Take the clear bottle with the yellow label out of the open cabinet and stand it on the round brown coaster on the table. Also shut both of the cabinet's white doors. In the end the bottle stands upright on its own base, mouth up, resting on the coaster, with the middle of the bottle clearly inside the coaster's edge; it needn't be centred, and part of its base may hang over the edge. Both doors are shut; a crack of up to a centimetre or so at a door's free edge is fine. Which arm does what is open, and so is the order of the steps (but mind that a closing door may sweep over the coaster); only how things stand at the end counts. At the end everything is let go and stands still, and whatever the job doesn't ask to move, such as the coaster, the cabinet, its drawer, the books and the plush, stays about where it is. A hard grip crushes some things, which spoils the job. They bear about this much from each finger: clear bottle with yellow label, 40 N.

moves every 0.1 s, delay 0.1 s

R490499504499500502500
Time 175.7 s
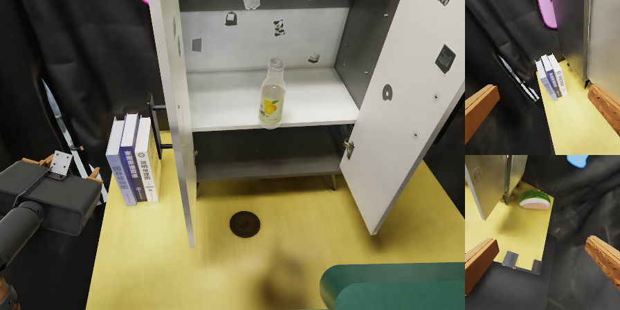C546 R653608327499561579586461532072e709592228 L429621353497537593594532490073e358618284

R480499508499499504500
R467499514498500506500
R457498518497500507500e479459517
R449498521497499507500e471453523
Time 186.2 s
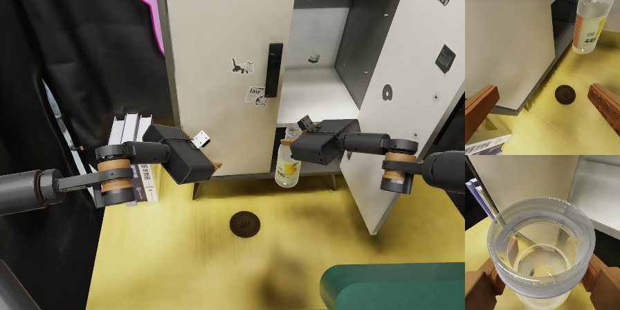C546 R532655400437550560569500572040e592569300 L487648385552562560564519425072e378617320

R464549488501490501500 L493495493
R464548487501490501500e478531521 L498498499
R468547489500492501500e483531522
R471547491500493501500
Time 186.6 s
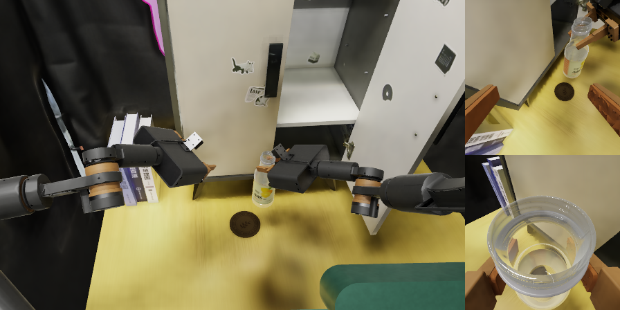C546 R518674395429548551559501581040e582582308 L486647384552561560564519426072e376617318

R478543495500495500500
R484541497500497500500
R490530499
R494523499
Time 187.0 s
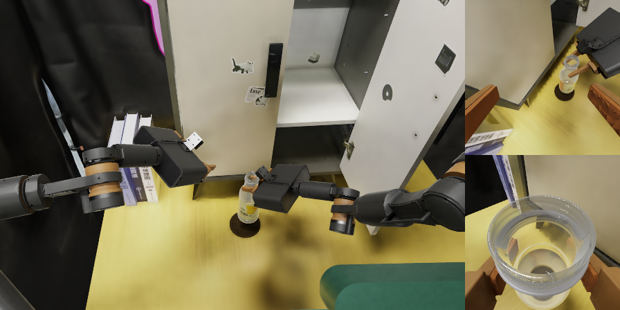C546 R512689394427548549556500583040e577592313 L486647384552561560564519426072e376617318

R497511500
R499504499
hold
hold
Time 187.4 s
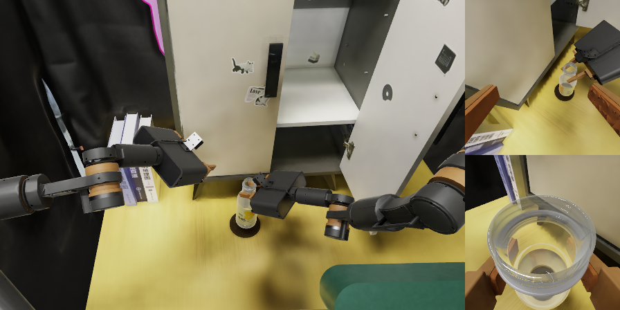C546 R512691394427548549556500583040e575596315 L486647384552561560564519426072e376617318

hold
R500506501
R499512502
R500514501
R500513500500499501500
R500511500e492513499
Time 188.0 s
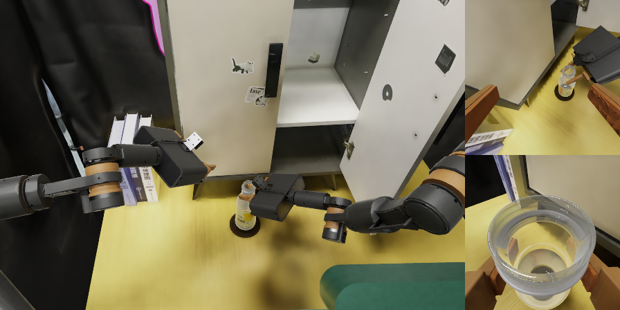C546 R511696394426547548555501584040e574599316 L486647384552561560564519426072e376617318

R500510500e491511496
R499505499500500499533
R500501500500500500533
R500500500500500500525
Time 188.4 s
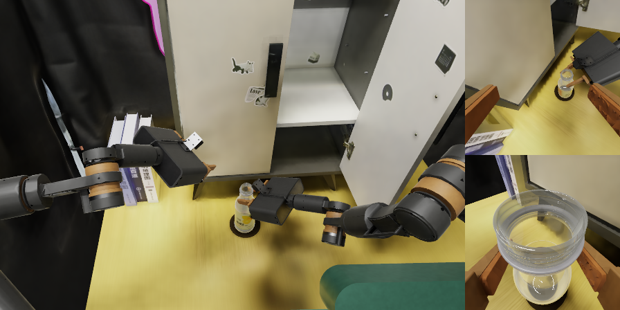C546 R511698394426547548555501584059e573602316 L486647384552561560564519426072e376617318

R500500500500500500513
hold
hold
hold
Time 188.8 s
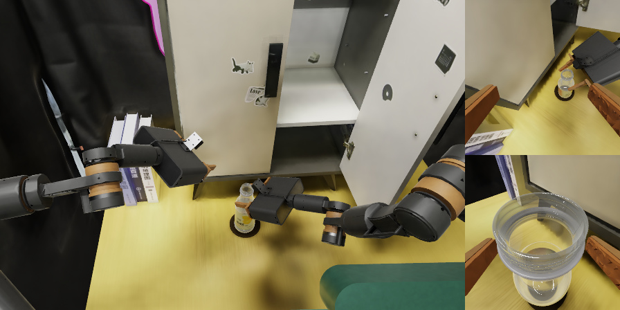C546 R511698394426547548555501584073e573600315 L486647384552561560564519426072e376617318

R507493495
R513486490
R519476487
R523469484
R526471482499501499500
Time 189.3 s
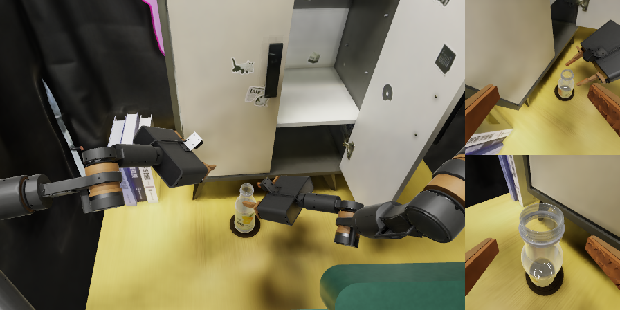C546 R519689389426547548555500584073e574593310 L486647384552561560564519426072e376617318

R526476481
R533482472499501497500
R541487463497501496500
R544491459496501496500
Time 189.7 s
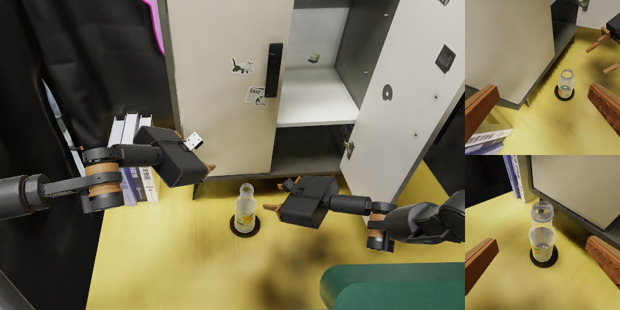C546 R536681375429553547556501583073e578580299 L486647384552561560564519426072e376617318

R546494459496502496500
R549495459496502496500
R551495461496502496500
R554494465496503496500
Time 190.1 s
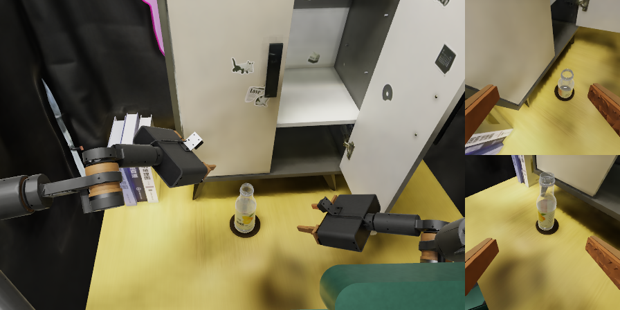C546 R558680357434560545558503581073e585570292 L486647384552561560564519426072e376617318

R556493467496503495500
R558491471495503496500
R560490475495503496500
R561490487496502497500
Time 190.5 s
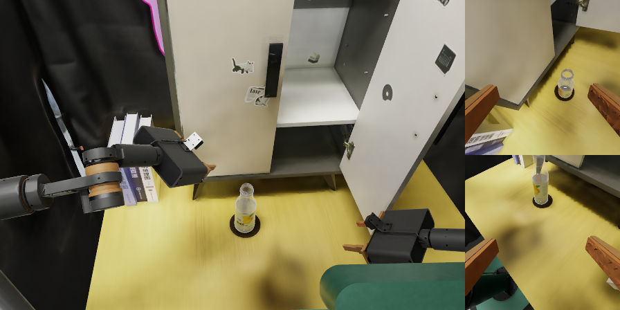C546 R580677346439567542560504580073e598562291 L486647384552561560564519426072e376617318

R561489497497501498500
R556490517499499499500
R551491533501497500500
R541494545503496501500
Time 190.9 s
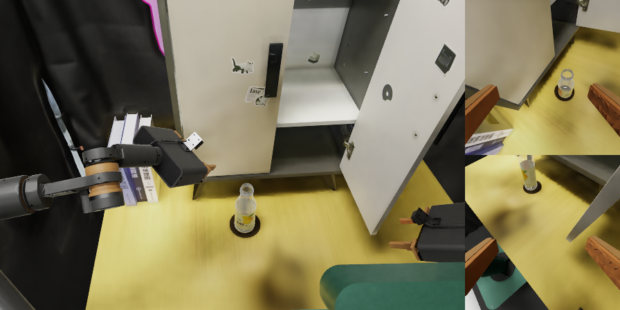C546 R605672355440569540557503582073e620557299 L486647384552561560564519426072e376617318

R532496552504495501500
R525497552504494501500
R522497553505494502500e542513531
R514498549504494502500e539513527
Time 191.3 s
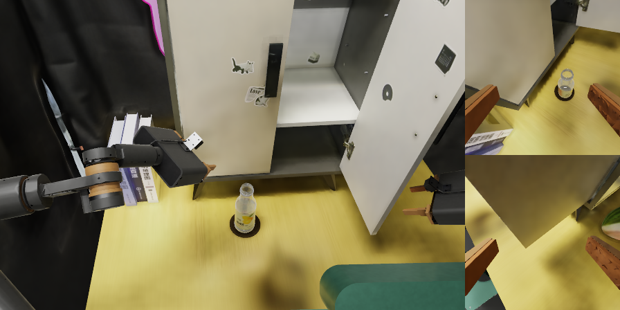C546 R615671378435565538550499587073e633561313 L486647384552561560564519426072e376617318

R509497546504495503500
R498499532503496502500
R489500520
R477500507
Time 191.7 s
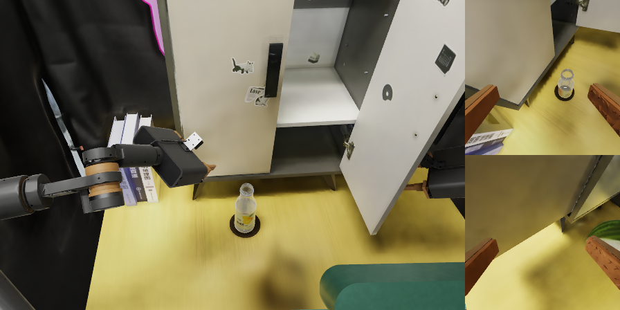C546 R612670390431562538546497589073e638565319 L486647384552561560564519426072e376617318

R470500499
R467500496501499500500e490496494
R468500497e492496495
R466499497
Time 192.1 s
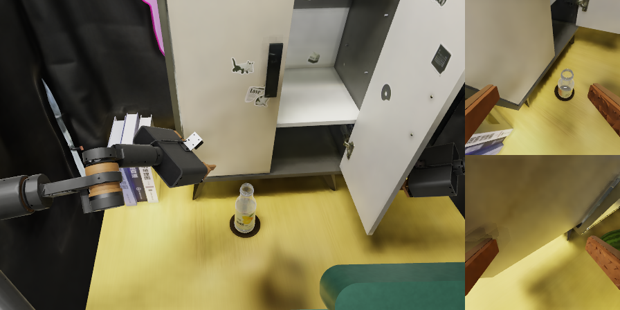C546 R601671389432562538546497589073e633564318 L486647384552561560564519426072e376617318

R465499498500499500500
R464500501
R463500504499498500500
R462500507e487503502
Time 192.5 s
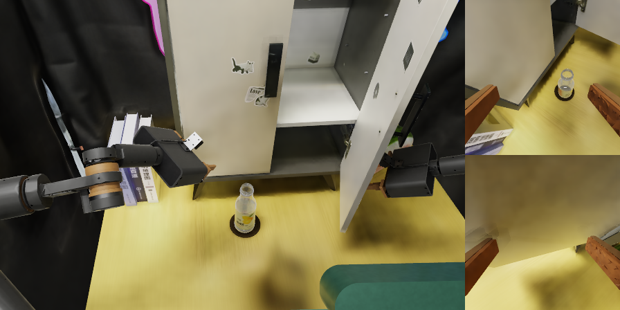C546 R586670389431563537544496590073e626564317 L486647384552561560564519426072e376617318

R463500510e489504503
R464500513
R466500517501498501500
R473501514
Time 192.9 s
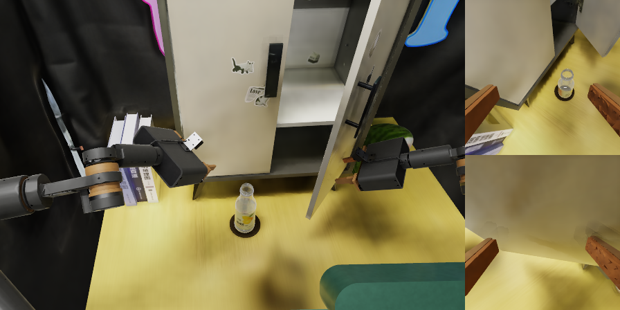C546 R570670396430562536543497590073e619567319 L486647384552561560564519426072e376617318

R480501511
R499499501
R515497492
R527493487
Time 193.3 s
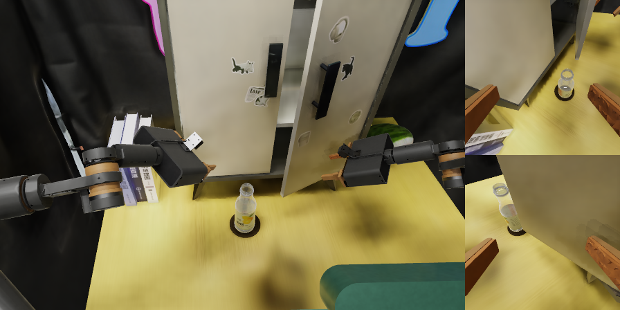C546 R569670396430562535543497590073e619567319 L486647384552561560564519426072e376617318

R532491484e527486488
R526491487499501499500e525488489
R518492491
R509495496
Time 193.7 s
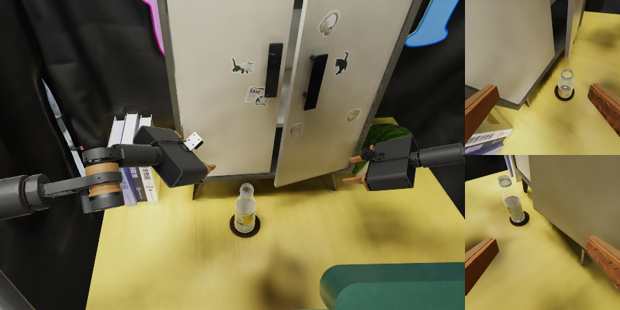C546 R580667390431563535543497590073e627563316 L486647384552561560564519426072e376617318

R503498499
hold
hold
hold
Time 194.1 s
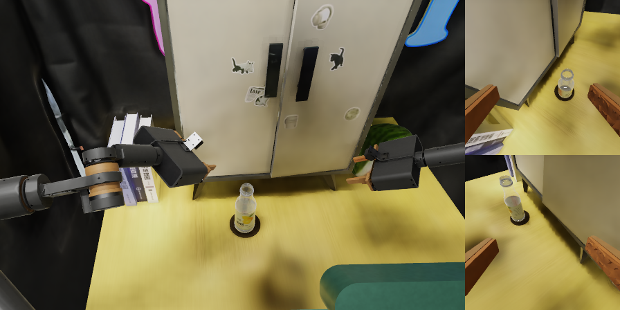C546 R580666390430563535543497590073e628562315 L486647384552561560564519426072e376617318

hold
hold
hold
hold
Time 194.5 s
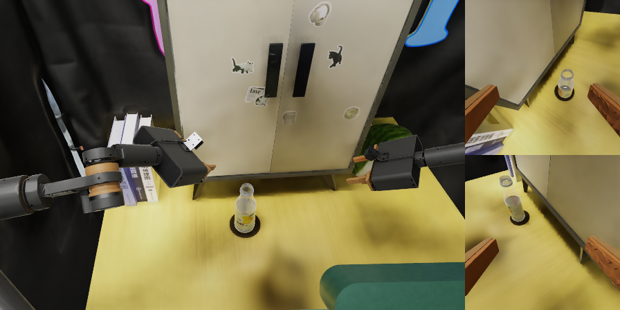C546 R580666390430563535543497590073e628562315 L486647384552561560564519426072e376617318

hold
hold
hold
hold
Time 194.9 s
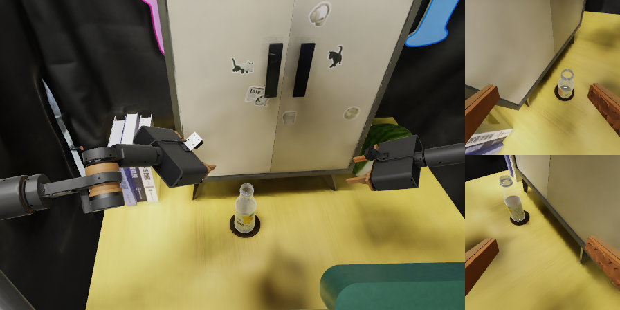C546 R580666390430563535543497590073e628562315 L486647384552561560564519426072e376617318

hold
hold
hold
hold
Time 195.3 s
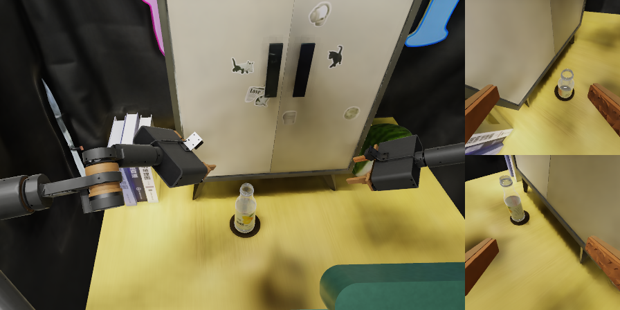C546 R580666390430563535543497590073e628562315 L486647384552561560564519426072e376617318

done
